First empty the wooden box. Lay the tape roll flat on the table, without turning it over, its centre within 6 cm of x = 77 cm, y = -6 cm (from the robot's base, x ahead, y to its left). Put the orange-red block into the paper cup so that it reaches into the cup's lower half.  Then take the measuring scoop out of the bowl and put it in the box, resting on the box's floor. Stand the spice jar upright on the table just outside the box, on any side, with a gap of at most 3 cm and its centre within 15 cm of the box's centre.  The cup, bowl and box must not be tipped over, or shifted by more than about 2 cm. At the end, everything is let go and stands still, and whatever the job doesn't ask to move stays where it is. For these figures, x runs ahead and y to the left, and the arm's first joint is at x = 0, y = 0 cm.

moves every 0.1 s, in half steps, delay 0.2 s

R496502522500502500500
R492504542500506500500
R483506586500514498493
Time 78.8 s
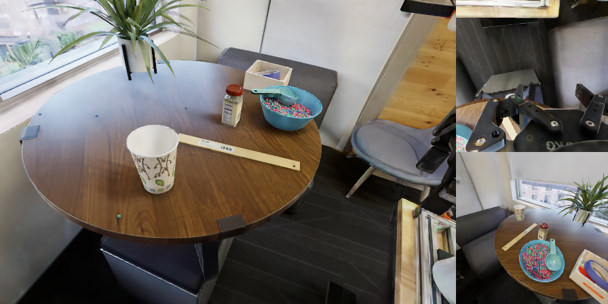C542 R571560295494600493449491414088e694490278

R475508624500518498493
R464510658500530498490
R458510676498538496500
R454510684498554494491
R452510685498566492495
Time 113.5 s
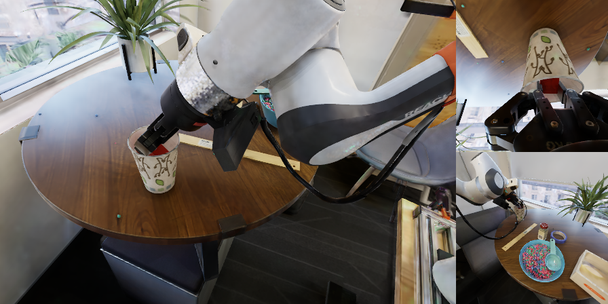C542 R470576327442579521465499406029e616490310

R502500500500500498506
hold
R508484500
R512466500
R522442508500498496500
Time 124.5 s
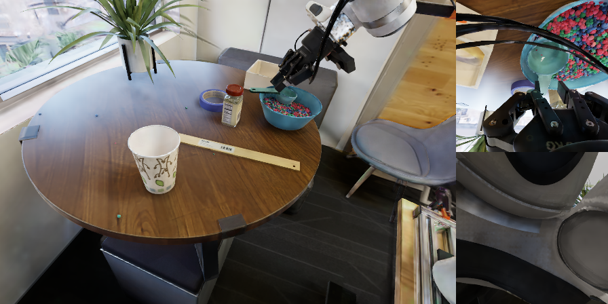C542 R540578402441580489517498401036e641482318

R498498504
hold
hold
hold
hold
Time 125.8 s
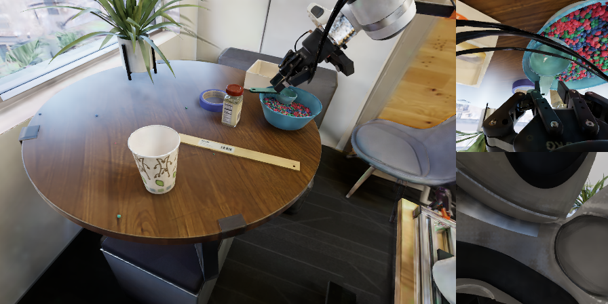C542 R540579403439579490517500401036e641482318

R492516498
R490514498
R488514498
R488514498
R488512498
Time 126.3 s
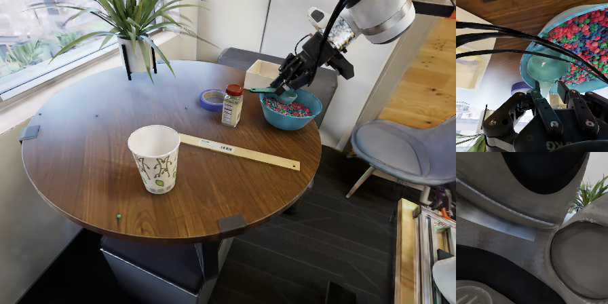C542 R540581402439579490517501401036e641483318

R490510500
R490508500500500500464
R490506502500500500464
R492506502498500500467
R494504502498500500476
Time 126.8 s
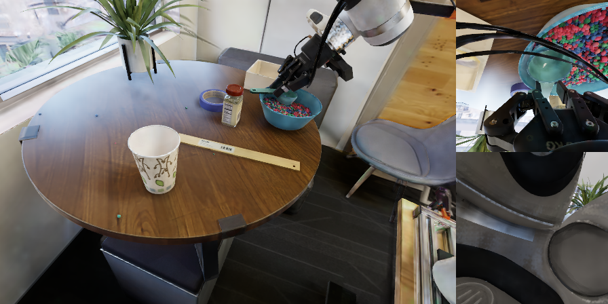C542 R540582402439579490516501401028e640483319

R494504502498500500476
R494504502498500500476
R494504502
R494504502
R496504500
R496504500
R498506500
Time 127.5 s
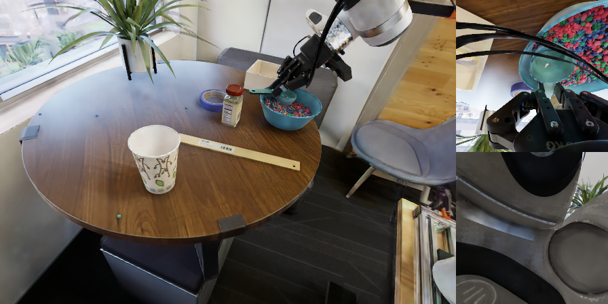C542 R539582402439579490516501401024e640483319

R500506498
R500506498
R502506498
R502504498
R502504498
R502504498
R502504498
R502484496
R502464492
R502442502494510492490
R506420512490518486490
R512412536484534478490
R517412556480546472490
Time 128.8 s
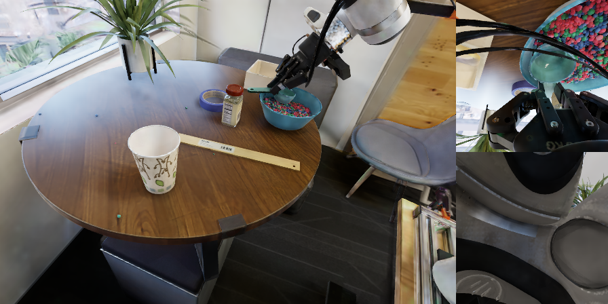C542 R538581402439578491515500401024e640483319

R521426568478556466490
R523442578478562464490
R521460576480570464490
R517472574480574462490
R517478570484580462490
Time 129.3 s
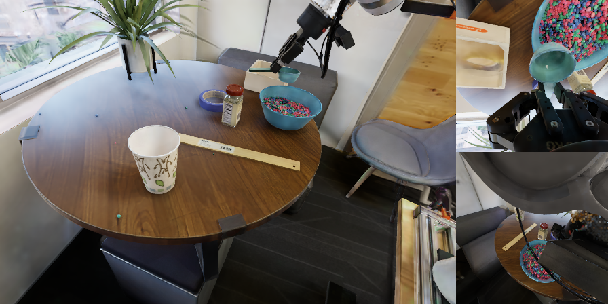C542 R538570411450587497487489401024e639483320

R517480570486582464490
R519480580492588464490
R523482588494592466490
R525488600500586468490
R525492610502580472490
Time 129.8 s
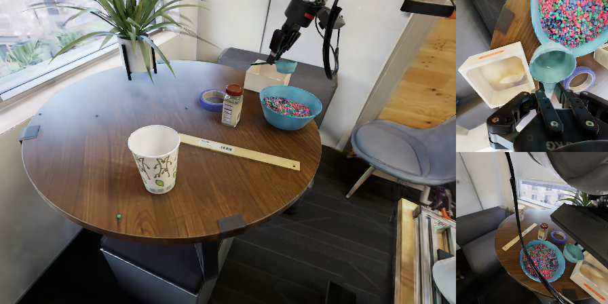C542 R539569424472596507436487424024e632488327

R525496608504562478490
R525498604506548482490
R525496588506534486490
R525490572504524488490
R523480548504516490490
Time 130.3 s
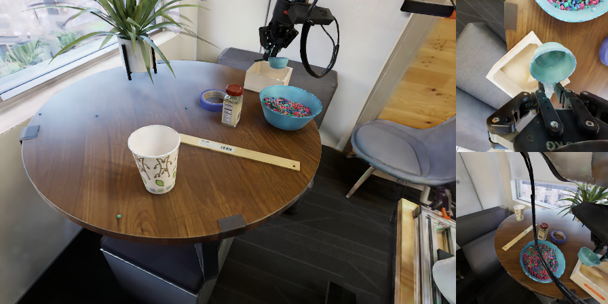C542 R539573440488598515411496454024e622497336

R526472530504512492490
R528466518504510492490
R532466512502508492490
R532466508502508492490
R534468508502508492490
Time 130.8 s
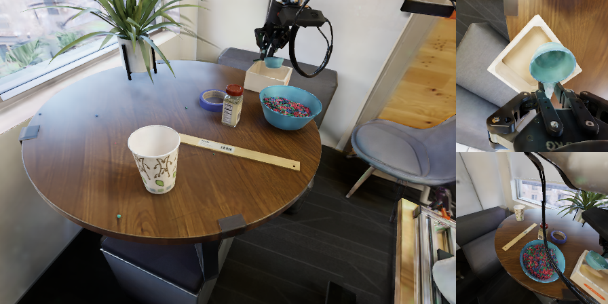C542 R538576447490598516409497459024e618502341

R528472506502506494490
R520480502502504496490
R512488496
R506494494
R502500492
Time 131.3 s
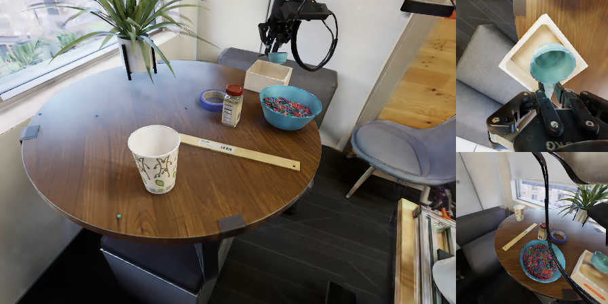C542 R542572449494598517407501462024e619502341

R502502492
R500504494
R502504494
R502504494
R502502496
hold
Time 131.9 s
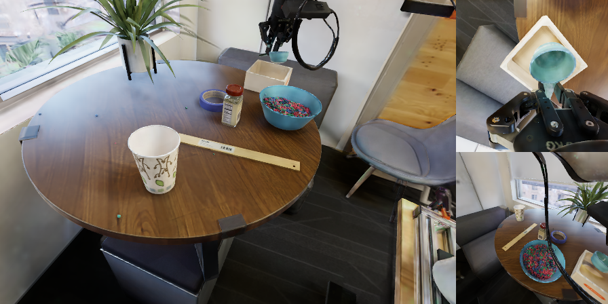C542 R542571448494598517407501462024e619502341

hold
hold
R498500504
R498500504
R496502504
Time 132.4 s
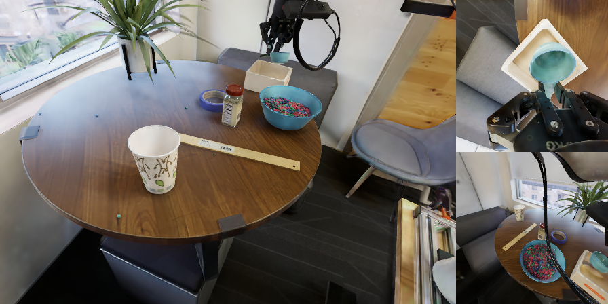C542 R543571448495598517407501462024e619501340

R496502504
R496500504
R498500504
R498500504
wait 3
R504514498
R508526494500502500490
R508538494
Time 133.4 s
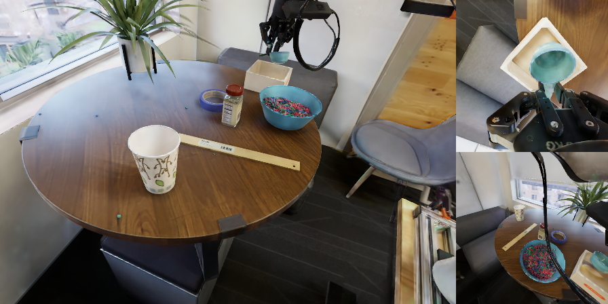C542 R542571448494598517407501462024e619501340

R508546494
R506546496
R504546498
R502546500
R500546502
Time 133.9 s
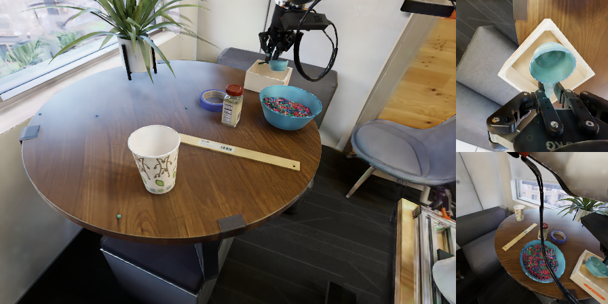C542 R543579448494598517407501462024e619501340

R498542504
R496536504
R494532506
R494528508
R494520506
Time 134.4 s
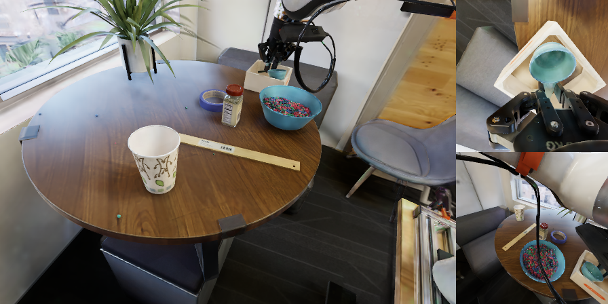C542 R544585447494598517407501462024e619501341

R494514506
R494508506
R494504506
R494504506
R494504506
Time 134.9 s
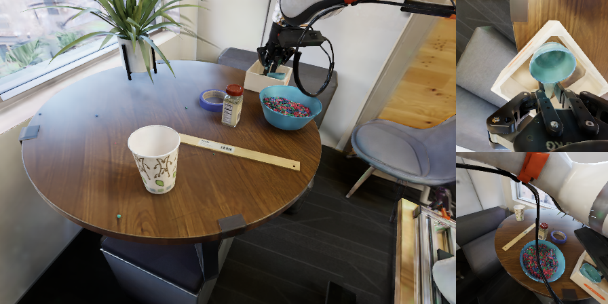C542 R544589447494598517407501462024e618502341

R494504506
R494502504
R496500504
R496500504
R496500504
R498500504
hold
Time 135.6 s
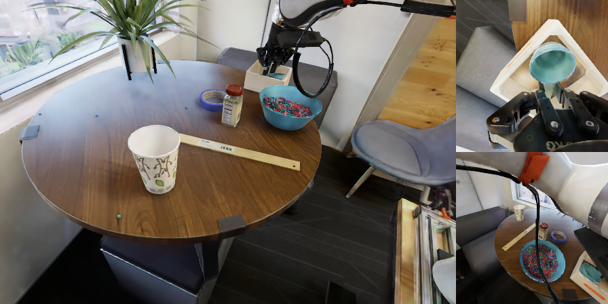C542 R543589448494598518407501463024e618503341

hold
hold
hold
hold
R502498498498500500514
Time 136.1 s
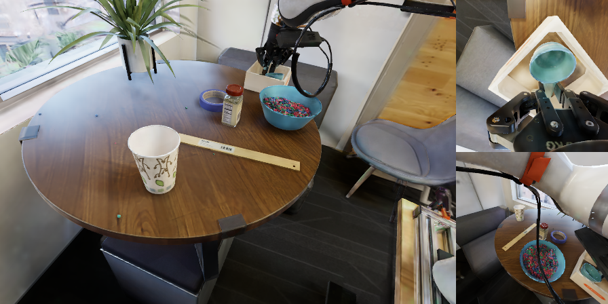C542 R543589448494598518407501463024e618503342

R502498498498500500512
R502498498498500500512
R502500498498500500506
R502480496
R502460496
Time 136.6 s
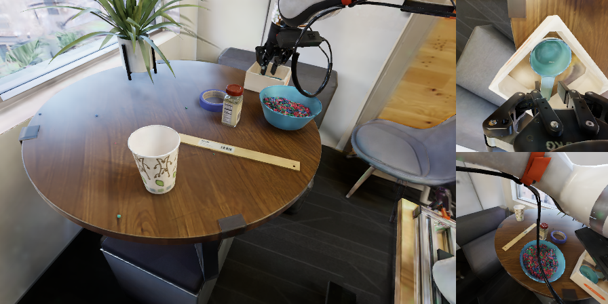C542 R543589449494598518407501463036e618503342

R492434476496508500506
R482414456494514502506
R463414414490528502500
R447422377488536502500
R436440351486546502509
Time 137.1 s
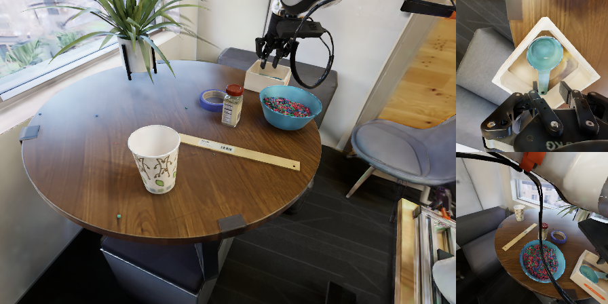C542 R541581447495598517406501467042e618502340

R434456341484554502509
R438470339482562500506
R444476341482568500500
R450478347482564500509
R450478351484558500509
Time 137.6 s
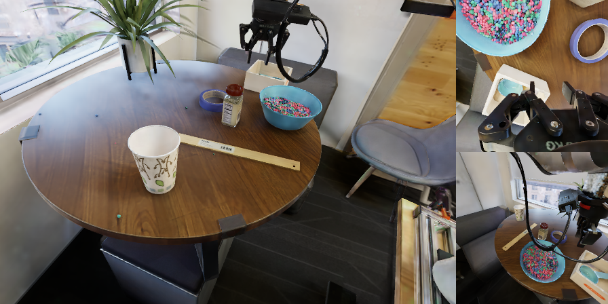C542 R528571424497599510400498494051e616498333

R455478366488544498508
R459478376490534498500
R467480394492524500506
R473482406494518500507
R481484426494512500505
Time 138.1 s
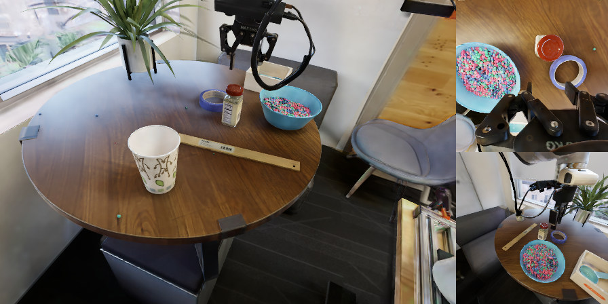C542 R516568399500600503404499527059e613496325

R489488438494508500500
R496490458494506500500
R502492472
R506492482
R506494484
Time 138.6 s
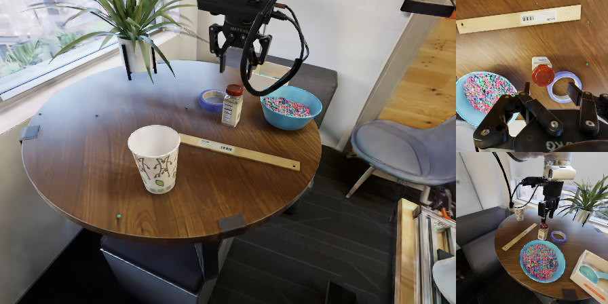C542 R511567386501600502406500534066e612496322

R506494484
R506494486
R506496490
R506498492
R504502496
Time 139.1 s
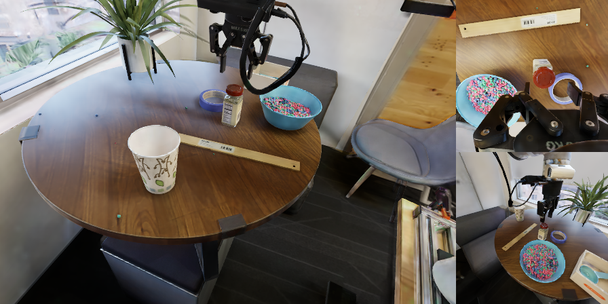C542 R511566385501600500406501535066e612495321

R504504498
R504506498
R502504500
hold
hold
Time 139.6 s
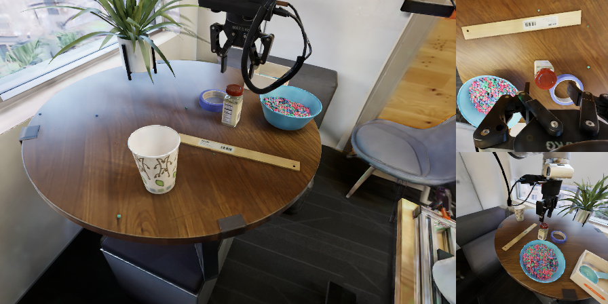C542 R511566384501600499406501535066e613495321

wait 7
R496522504502498502500
R498544504
R500570502
R502584502
R502580502
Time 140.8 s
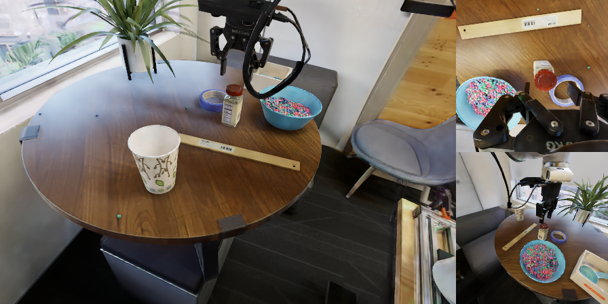C542 R511567384500600500406500535066e613495321

R500572502
R498556504
R496546504
R494530504500496500494
R492518504500496500494
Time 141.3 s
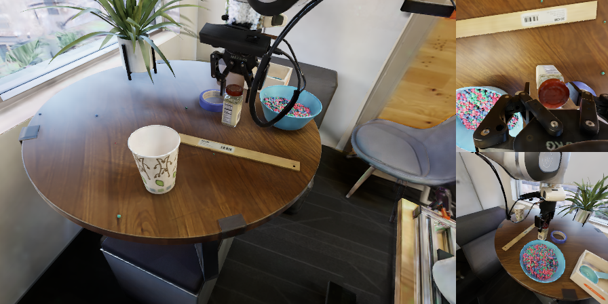C542 R512582384500600500406500535066e613495321

R492508506500496500488
R492504506500496500493
R492504508502496500460
R492506508500496500460
R494506506500496500460
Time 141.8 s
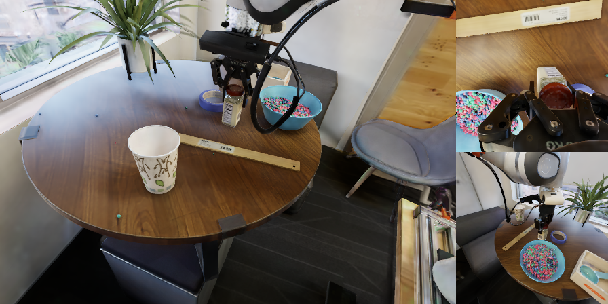C542 R512584384500600500406501535051e613495321

R494506506500498500460
R494506506500498500460
R494506506500498500460
R496506506
R496506506
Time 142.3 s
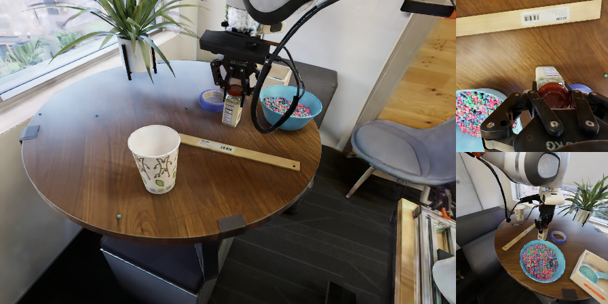C542 R512584384500600500406500534044e612495321

R498506504
R498504502
R500504500
R500504500
R502504498
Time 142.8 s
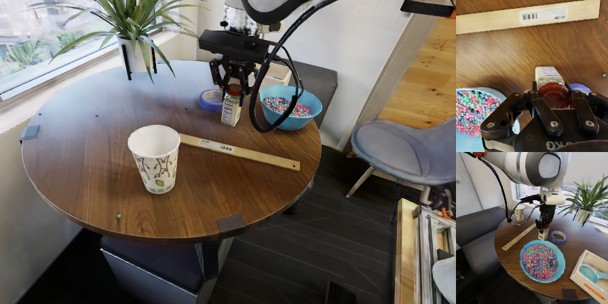C542 R511584385500600500406500534044e612496322

R502504498
R502504498
R502504498
R502504498
R502504498
R504486502
R504466506
R518446536500502498490
R529426564
R547412599500506498490
R557406623500508500490
R559424631498508500490
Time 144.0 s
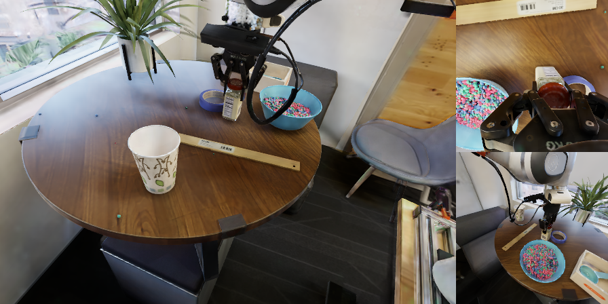C542 R513581391500600501406500534044e611497324

R557442633498508500490
R547472617498506500490
R539492602
R525510572
R517520550
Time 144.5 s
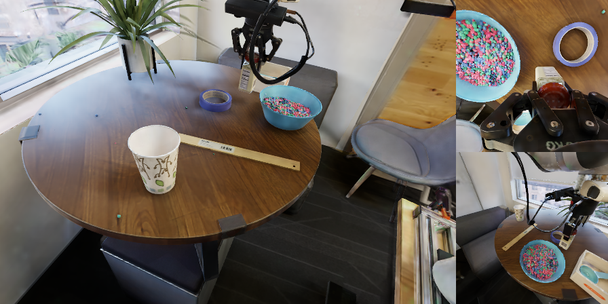C542 R524574417499600501408498539044e612501333

R508518522
R502514506
R496504498
R496496496
R498492494
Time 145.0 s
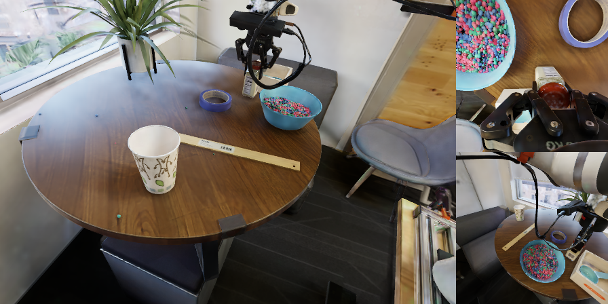C542 R527583425500600499408501539044e610507339

R498496494
R500496494
R500496494
R500496492
R500496492
R500496492
R500496492
R502496492
R504496492
R506496490
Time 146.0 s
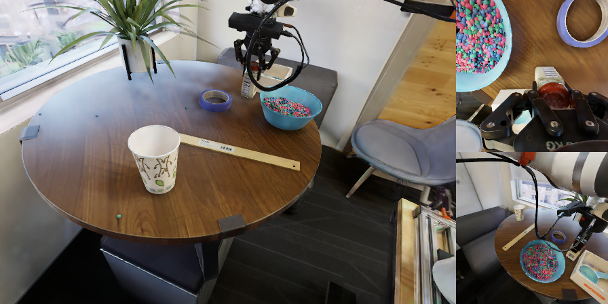C542 R526584426499600500408500539044e609508339

R504496492
R504496492
R504496492
R504496494
R504496496
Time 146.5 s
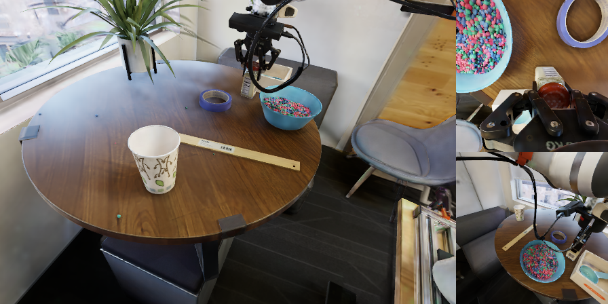C542 R526584426499600501408499539044e610506338

R504496498
R502496498
R502496500
R502496500
R502496500
R502496500
R502496500
R502496500
R502496500
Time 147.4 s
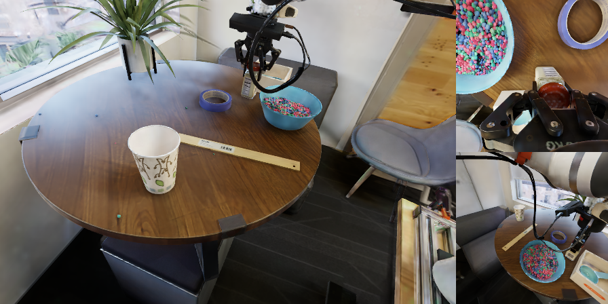C542 R527584425499600500408499539044e610506338

R500496502
R498496502
R498496502
R498496502502502500520
R498496502502502500520
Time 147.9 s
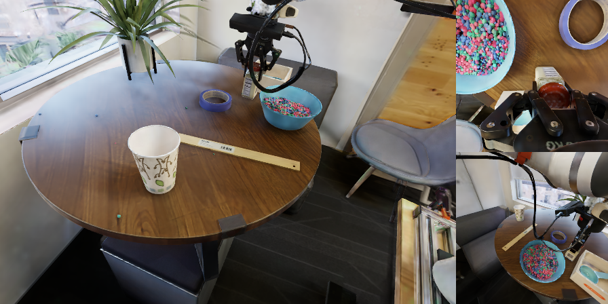C542 R527584425500600500408500539044e610506338

R498496502502500500520
R498496502502500500514
R498480502500500500505
R500464502
R500432502
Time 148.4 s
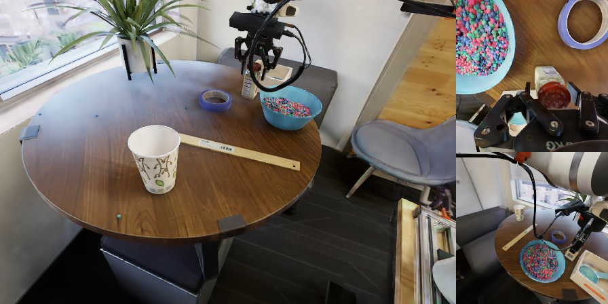C542 R527583425499600500408499540064e610506337

R500406502
R512398492
R522400482
R532420474
R538436470
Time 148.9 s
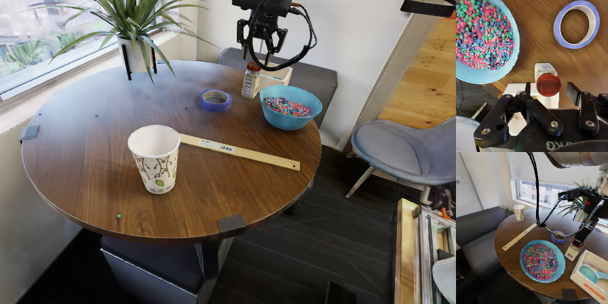C542 R527571424499600500408499540064e611505337

R536458472
R534474472
R528492480
R520504488
R516512494502500494500
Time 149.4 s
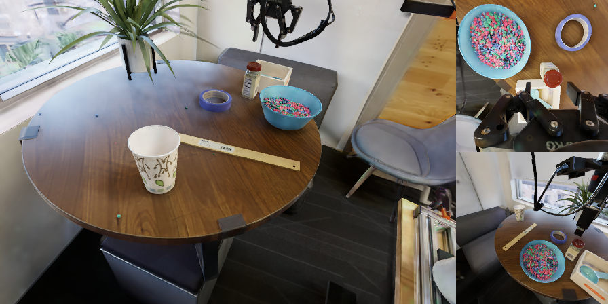C542 R532556419497600499408498540064e616499333

R512514498504500494500
R512512500504500494500
R510510500
R508508500
R504504502
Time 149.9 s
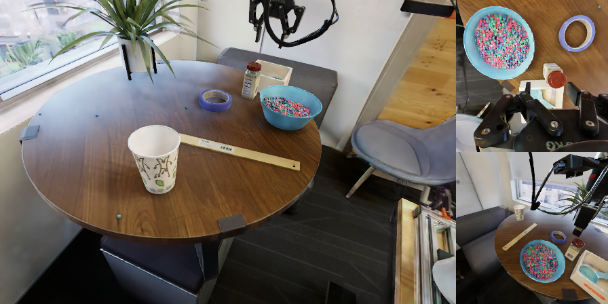C542 R533556418499600499408500540064e617497332

hold
R498500504
R496500504
R496500504
R496500502
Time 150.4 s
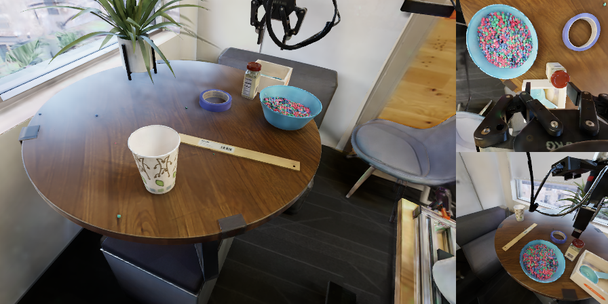C542 R535557417501600500408501540064e617497331

R496500502
hold
hold
hold
hold
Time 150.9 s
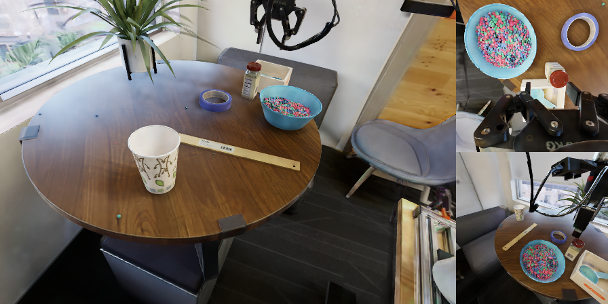C542 R534557418500600501408500540064e617496331

hold
hold
hold
hold
hold
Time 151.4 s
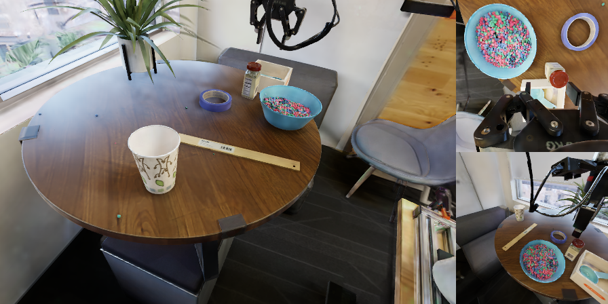C542 R534557418500600501408500540064e617496331

hold
hold
hold
hold
hold
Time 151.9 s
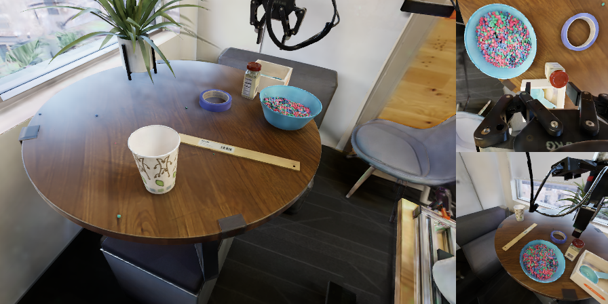C542 R534557418500600501408500540064e617496331

done
